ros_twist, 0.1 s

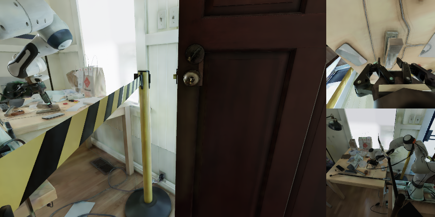R 375 541 45, 28 -6 -96, 32 95 3, 61. Camera -12 -705 325, 77 57 -28, 59 -81 -1

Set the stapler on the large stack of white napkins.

twist: {linear: {x: -0.016, y: 0.010, z: -0.022}, angular: {x: -0.06, y: 0.03, z: -0.02}}
gripper: {position: 0.062}
